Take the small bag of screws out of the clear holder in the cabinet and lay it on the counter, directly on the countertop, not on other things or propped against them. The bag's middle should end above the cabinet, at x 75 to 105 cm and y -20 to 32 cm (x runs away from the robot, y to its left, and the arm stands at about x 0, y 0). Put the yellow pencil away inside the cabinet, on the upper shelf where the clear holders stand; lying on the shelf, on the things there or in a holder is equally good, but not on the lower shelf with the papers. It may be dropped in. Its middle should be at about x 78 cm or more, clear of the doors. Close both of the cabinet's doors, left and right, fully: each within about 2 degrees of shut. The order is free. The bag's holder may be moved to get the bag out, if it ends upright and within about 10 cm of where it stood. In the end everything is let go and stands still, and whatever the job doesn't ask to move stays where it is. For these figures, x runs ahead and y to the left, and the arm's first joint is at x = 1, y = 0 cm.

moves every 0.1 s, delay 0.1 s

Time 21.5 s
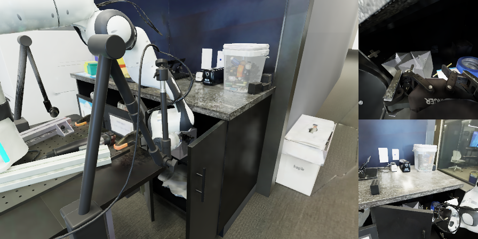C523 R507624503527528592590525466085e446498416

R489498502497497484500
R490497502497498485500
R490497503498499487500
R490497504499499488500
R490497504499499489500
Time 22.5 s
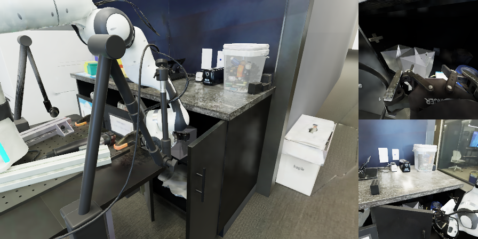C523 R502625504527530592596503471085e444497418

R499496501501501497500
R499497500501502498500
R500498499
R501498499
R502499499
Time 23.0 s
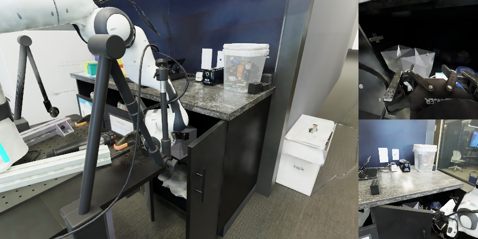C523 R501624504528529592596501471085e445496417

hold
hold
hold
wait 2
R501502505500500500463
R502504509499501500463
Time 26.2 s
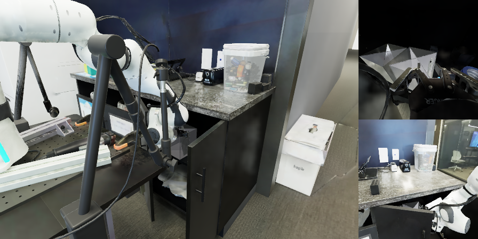C523 R508631521537535586592500460049e440513418

R502496501
hold
R498500499
R498500498
R498500498
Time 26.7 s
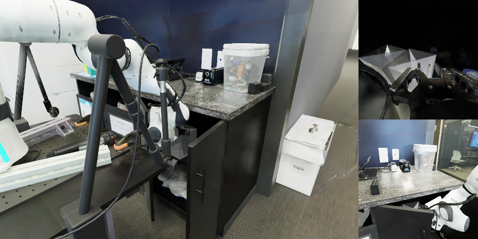C523 R509630522537534586592499460049e440513418

R498500498
R498500498
hold
hold
hold
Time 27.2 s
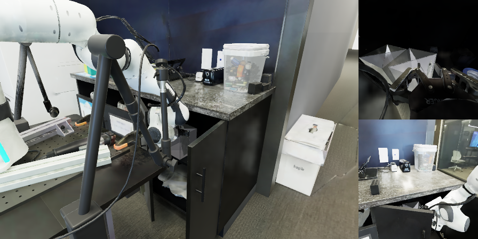C523 R508630522537535586592500460049e440513418

R501497500
R501497500
R501497500
R501497500
R501498500
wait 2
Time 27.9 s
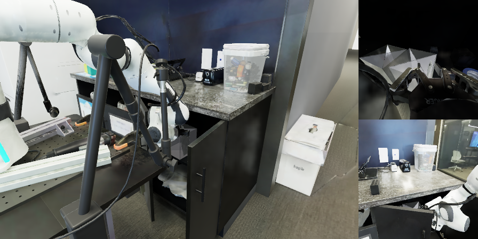C523 R508630522537535586592500460049e440513418

hold
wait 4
R500499500501500500460
R500497500501500500460
R500498500500500500460
R500498499500500500464
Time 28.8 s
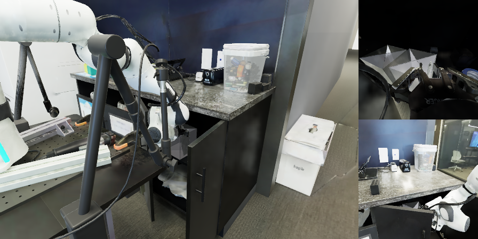C523 R508630522537534586592501461032e440513418

R500498500500500500473
R500499499500500500482
R500499499500500500491
R500500500
hold
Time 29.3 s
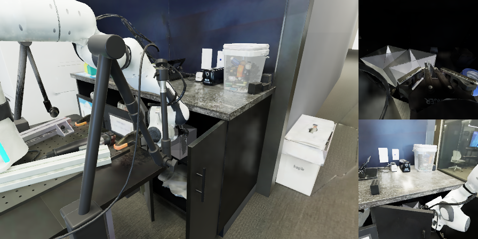C523 R508629521537534586592501461005e440512418

hold
R501496500501499500496
R502493499503498499496
R503485498506497499496
R503479496509495499496
R502473494510495499496
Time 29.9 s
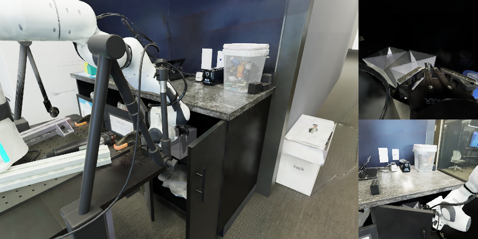C523 R509627521535531588593501463005e441511417

R502469492511494499496
R499467490511495499496
R497466488511496500496
R495465485510498501496
R495465483509500502496
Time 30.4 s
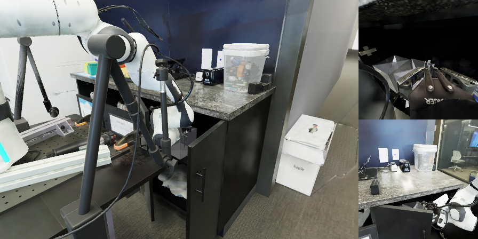C523 R510617518529517594595504470005e447505414

R498466481509501504496
R501466479508502506496
R506469478508503509496
R509471477508504511496
R513475477508506513496
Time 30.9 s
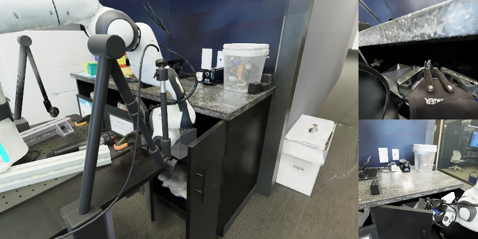C523 R510606512529508595594514470005e451495409

R516477477509507515496
R519480477509509517496
R522483476509510518496
R523486477509510519496
R523488477509510520496
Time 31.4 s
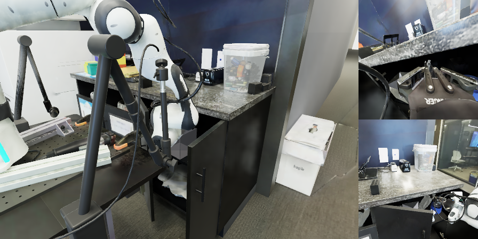C523 R516599503536504593586536465005e456489403

R522491478507510521496
R521494479506509521496
R518498484504507520496
R516501488502506520496
R511504495501504519496
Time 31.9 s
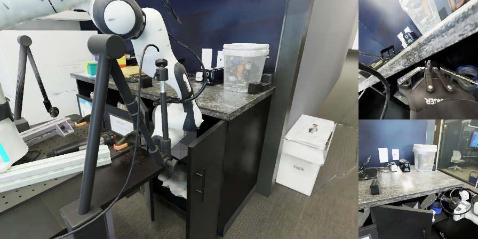C523 R522597495542506590571560463005e459486397

R507506501500502518496
R501506503498500517496
R498505503497499517496
R493501497496497517496
R488497491495497516496
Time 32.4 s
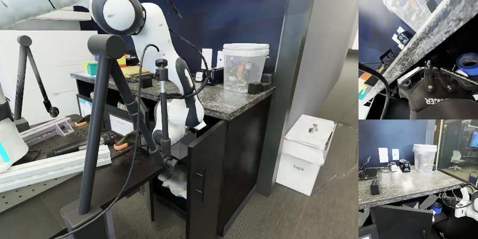C523 R522599494540515590556574463005e459482396

R483491483494496516496
R479487478494496516496
R479481473493496516496
R479478470492496516496
R481473469492496516496
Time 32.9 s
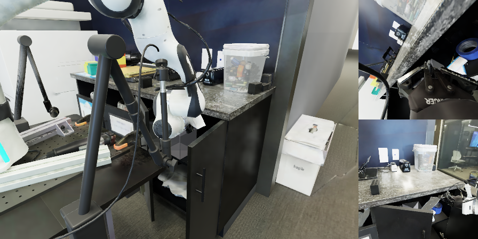C523 R515597488530527592542582462005e459472393

R483469469492496516496
R486465471492497516496
R489463473492499516496
R492460476492501515496
R494458480493502515496
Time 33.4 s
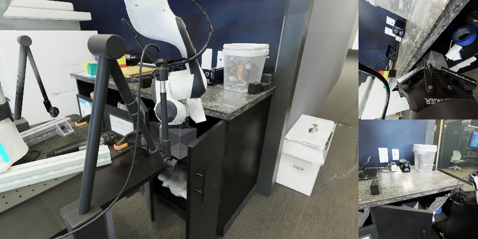C523 R509587478519539590526586457005e455456388

R497457485493503514496
R500456489494505514496
R504456496494507513496
R506456501495508513496
R510458508496509512496
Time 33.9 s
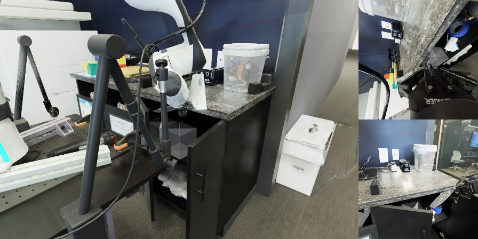C523 R508573473514548586507587450005e448442385

R512460513496510512496
R516464519497512511496
R518468524497513511496
R521472530498514510496
R525475535499515509496
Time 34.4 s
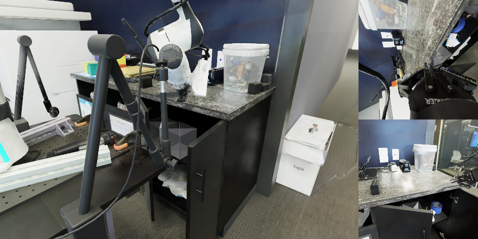C523 R510560476517554583486584448005e441434385

R527479539500515508496
R530482541501517508496
R531491543501518507496
R533500545502518506496
R533515547502518505496
